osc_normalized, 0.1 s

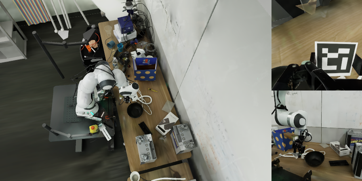R 350 106 103, -26 8 -96, 28 96 1, 63. Camera 378 -762 1980, 3 46 -89, 100 -8 0

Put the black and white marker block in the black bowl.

[0.045, -0.078, 0.018, -0.003, -0.004, -0.038, 0.43]
